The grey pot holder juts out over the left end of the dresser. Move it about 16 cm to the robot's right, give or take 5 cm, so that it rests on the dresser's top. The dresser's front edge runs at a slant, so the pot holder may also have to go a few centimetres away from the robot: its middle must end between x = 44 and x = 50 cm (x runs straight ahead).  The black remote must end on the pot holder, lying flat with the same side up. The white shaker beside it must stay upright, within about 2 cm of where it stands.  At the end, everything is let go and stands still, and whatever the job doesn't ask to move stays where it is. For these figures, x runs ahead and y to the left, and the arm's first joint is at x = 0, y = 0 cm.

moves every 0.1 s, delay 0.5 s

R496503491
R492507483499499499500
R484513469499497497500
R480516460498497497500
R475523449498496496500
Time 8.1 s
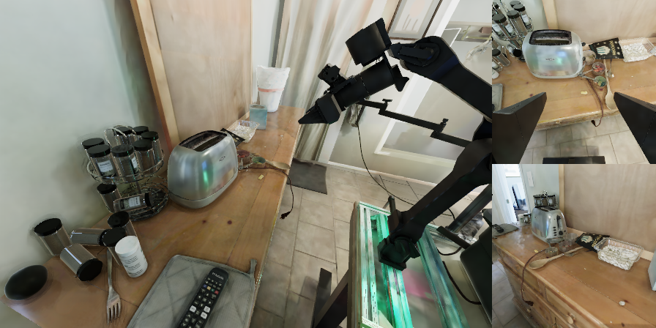C533 R544538375433565536546498589086

R472526445498496496500
R471528441498496495500
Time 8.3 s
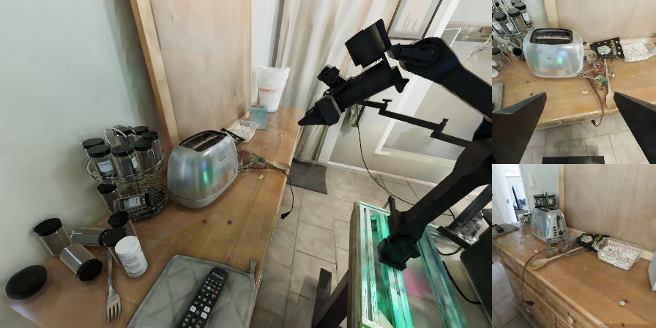C533 R544538374433565536546498589086

R472529442497496495500
R472532444498496496500
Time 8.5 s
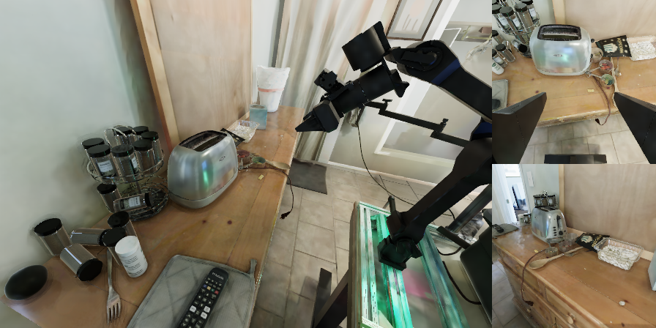C533 R541540368433566535544498590086

R472534444498496496500
R472535444498496495500
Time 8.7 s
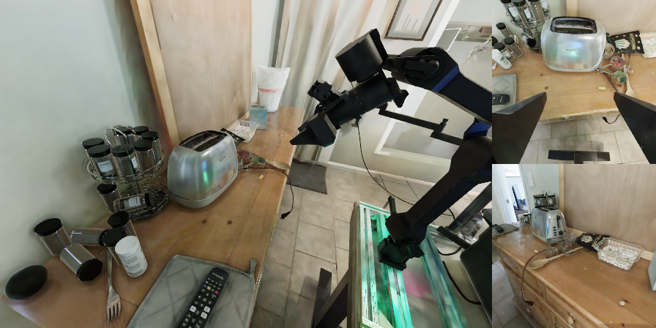C533 R534546355435569531541497591086

R473536445497496495500
R473538447497495496500
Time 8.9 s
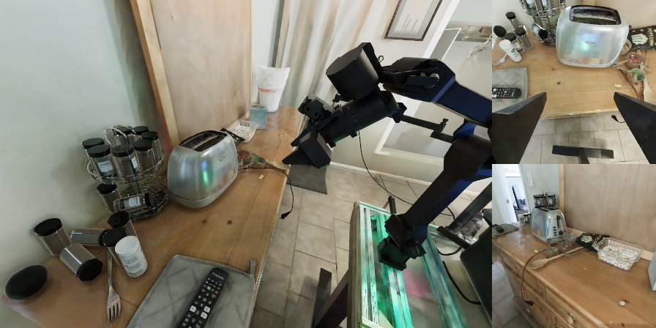C533 R529552343436572528538497593086

R473539447497495496500
R476537453498496496500
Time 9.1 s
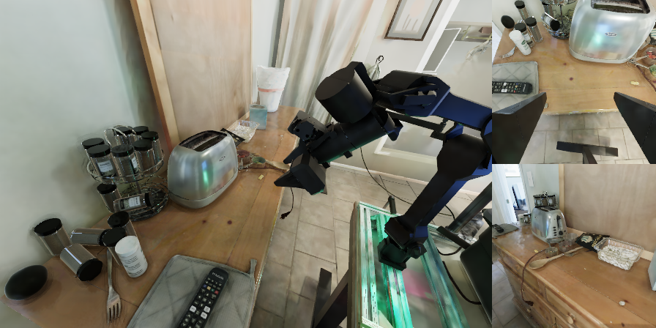C533 R524557334437573526535497593086

R480534460498497497500
R485528469498497498500
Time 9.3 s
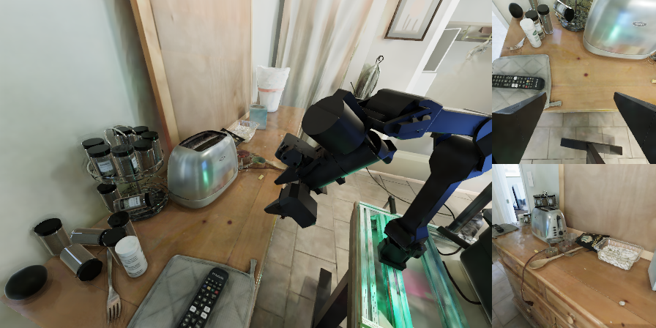C533 R518566320440577522532497595086

R488523476499498498500
R491516484499499498500
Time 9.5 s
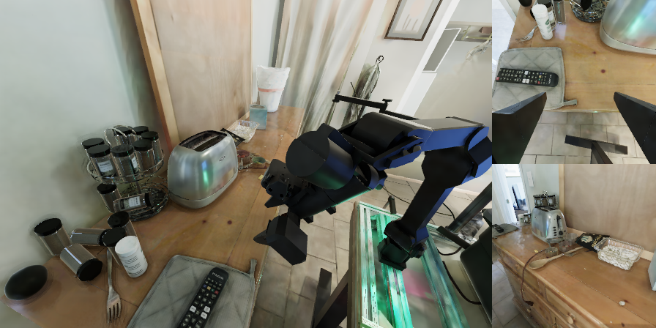C533 R512574309441579519529498596086

R494510489
R497504494
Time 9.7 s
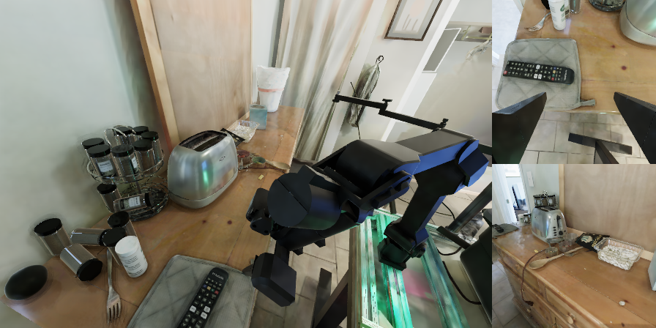C533 R508582300443581517526498597086

R499501498
hold
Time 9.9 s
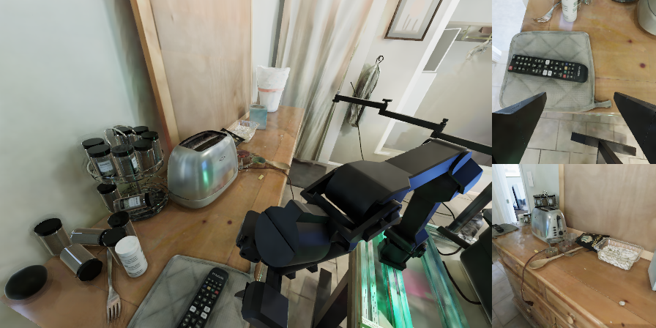C533 R505588294444582515524499597086

hold
hold
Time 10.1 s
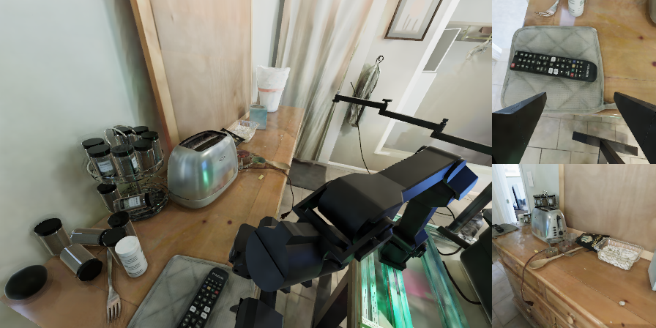C533 R504591292445582514523499597086

R498503497
R496508494
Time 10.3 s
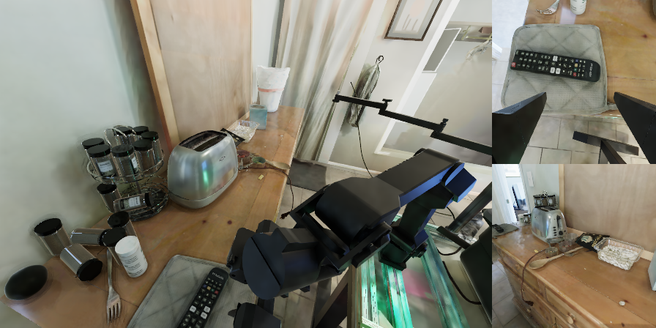C533 R503592291445583514523499597086

R495514489
R494518487
R495522489
R495524492
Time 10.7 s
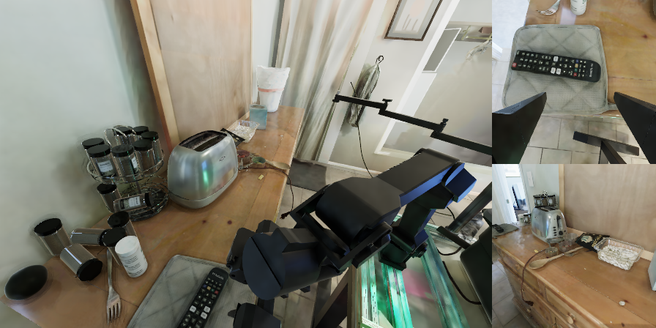C533 R503592290445583514523499597086

R497521495
R498517496
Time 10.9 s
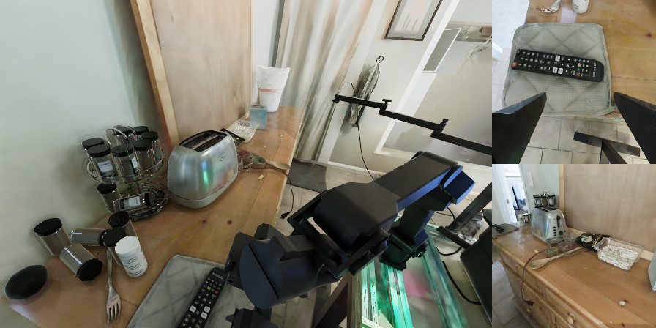C533 R502594289445583514523499597086

R499512498
R500510499
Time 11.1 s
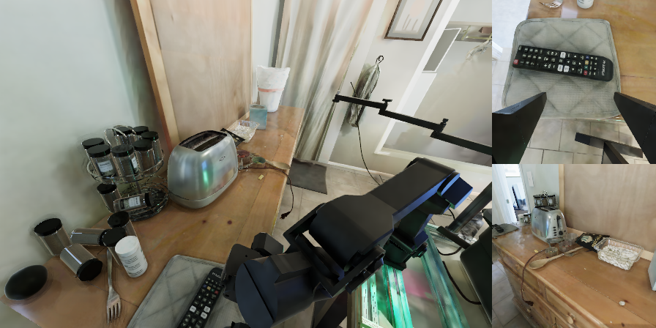C533 R501598286445582514523499597086

R500507500
R500506500
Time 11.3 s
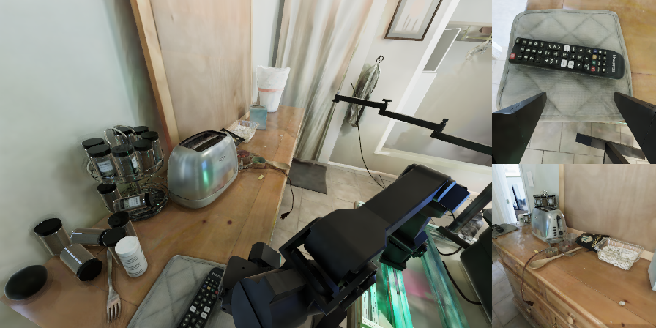C533 R500602285445583514523499597086

R501505500
R501505500
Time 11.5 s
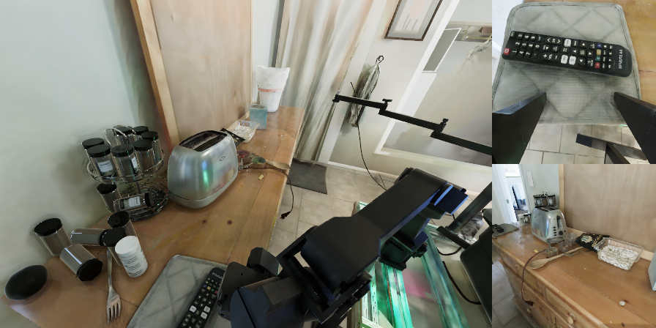C533 R500605284445582514523499597086

R501504500
R501504501
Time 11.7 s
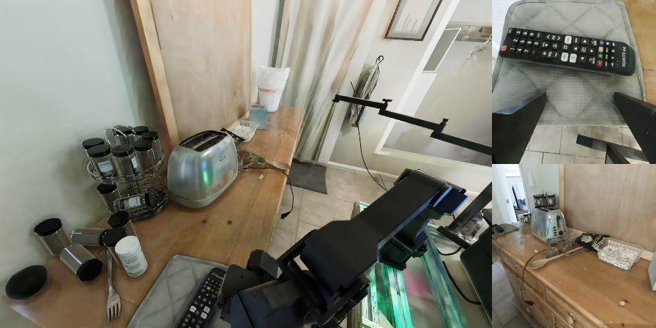C533 R500606284445582514524500597086

R501503500
R501504500
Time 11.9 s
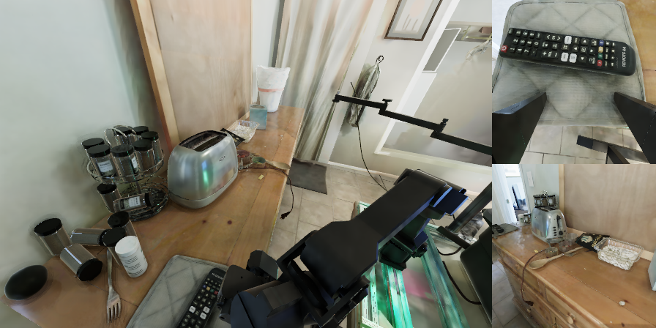C533 R500607284444582514524500597086

R501504500
R501504500
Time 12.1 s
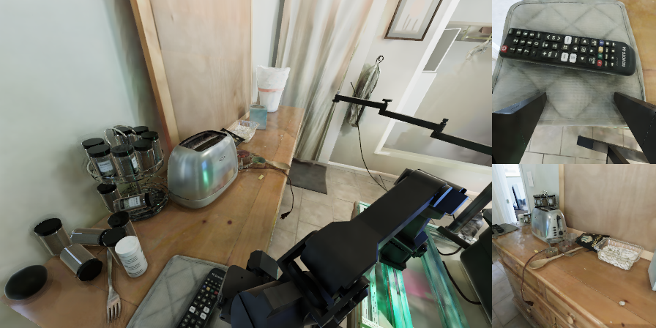C533 R500607284444582514524500597086

R500503501
R501504500
R501503500
R501504500
R501503500
R501504504500499499500
R502506508
R503506516501498498500
R503506523501497498500
R503505530501496499500
R504506533501496499500
R504507534501496498500
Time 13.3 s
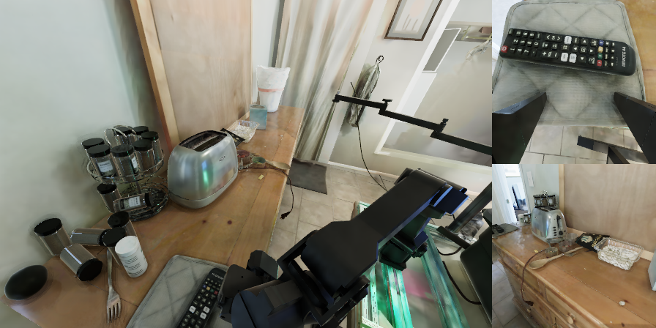C533 R500607284444582513524500597086

R505506535500497498500
R505506534500496498500
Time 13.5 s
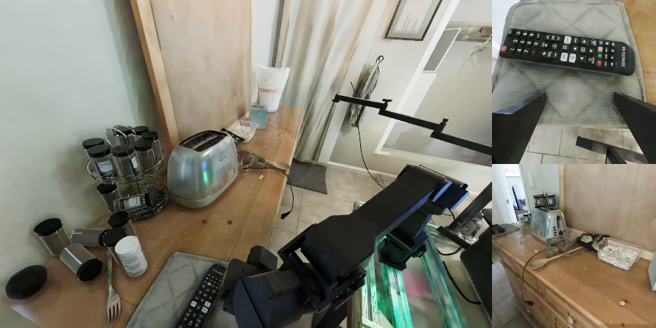C533 R500606288443581512522500598086

R505507535501496498500
R504506534501496499500
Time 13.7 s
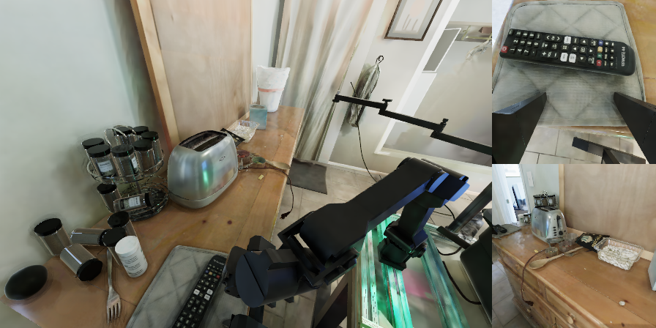C533 R500606292443581511520500598086

R505506535501497499500
R504506530501497498500
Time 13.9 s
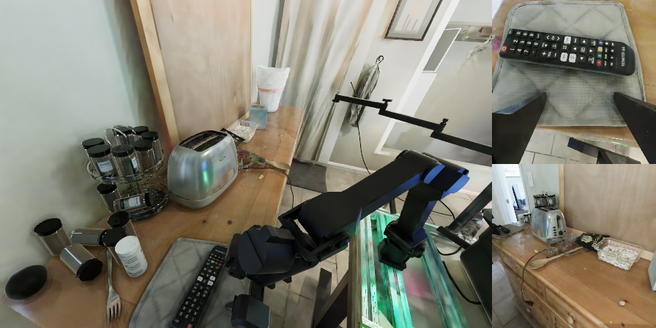C533 R501606300443581509516500599086

R504506525501497498500
R504506517
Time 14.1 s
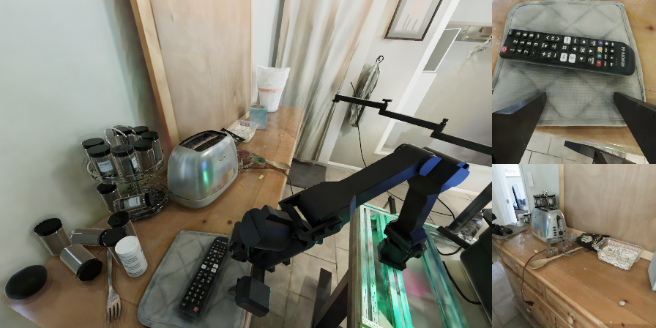C533 R501606307442581507513501599086

R504506512
R502505506
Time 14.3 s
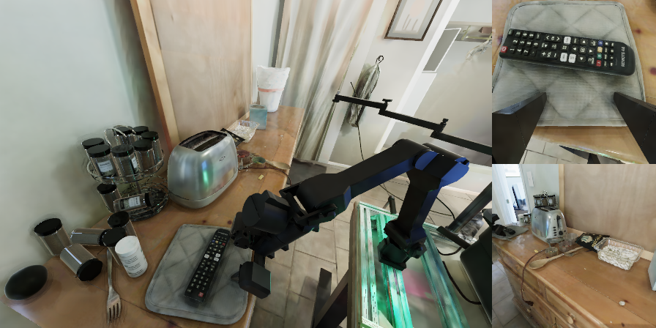C533 R502606312442581506511500599086

R502506503
R502505501
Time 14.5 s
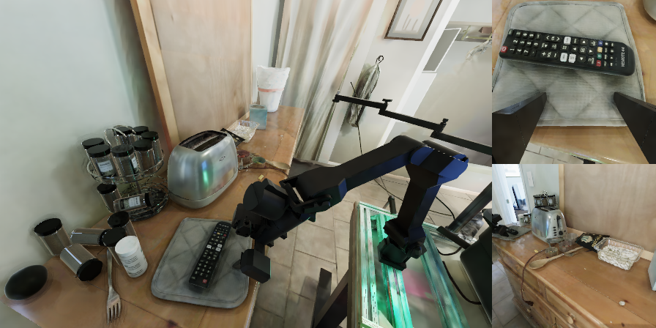C533 R502606318442581505509500600086

R503505501
R502505501
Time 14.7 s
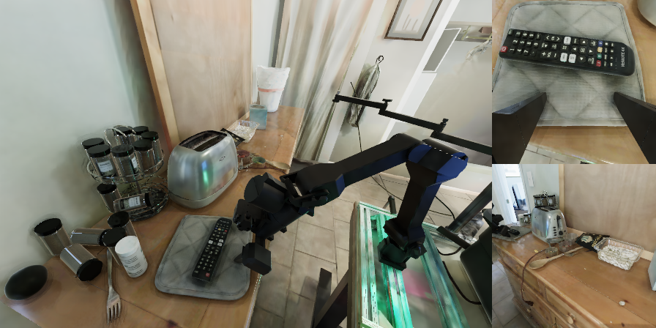C533 R502606322442581504507500600086

R502505501
R502504501
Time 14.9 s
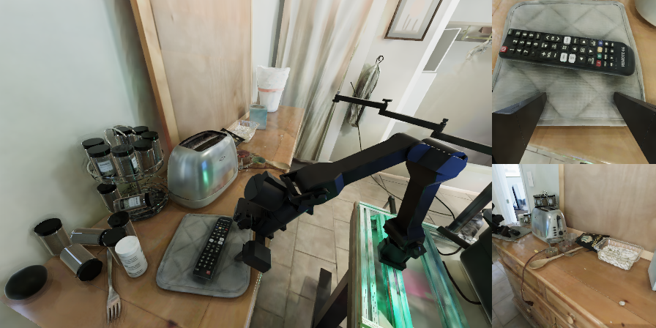C533 R502606323442581504508500600086

R502504501
R502505501
R502496501
R502487501
R504473501
R505463499
R509459499
R513462498
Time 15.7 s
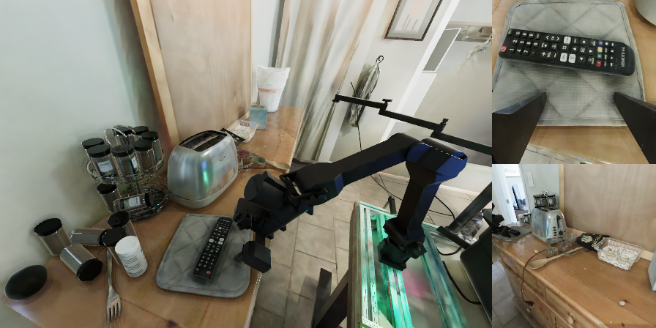C533 R502606323442582504508500600086

R513471499
R511481499
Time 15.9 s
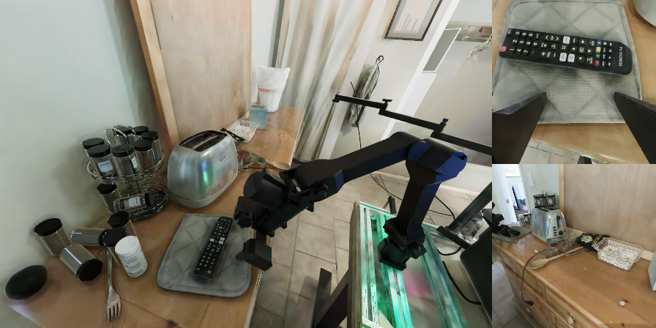C533 R503604324444583505508499600086

R505492499
R501497500
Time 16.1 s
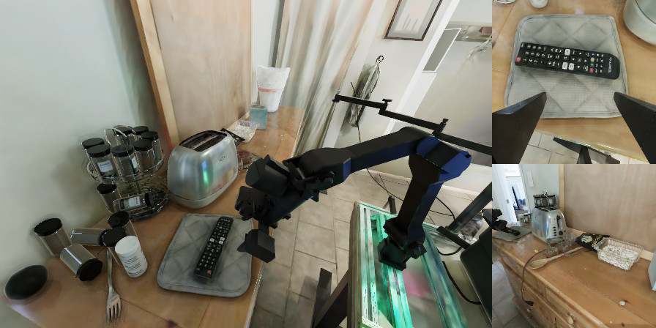C533 R504598324444583505508499600086

hold
hold
